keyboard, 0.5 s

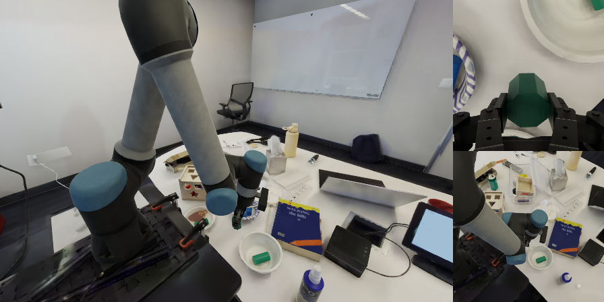R 32 553 497, -19 98 6, -29 0 -96, 36. Camera 663, -1 45 89, 100 2 0

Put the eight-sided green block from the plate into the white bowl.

> d27 r9 s39 e11 x36
